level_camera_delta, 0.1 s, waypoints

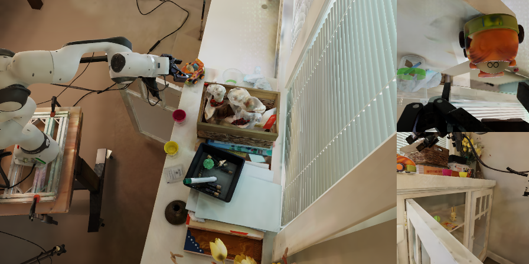R -50 1044 842, 68 61 41, -50 -2 86, 83. Camera 1150, 0 89 45, 100 -1 0

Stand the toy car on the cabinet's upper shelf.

R521503532502492494501
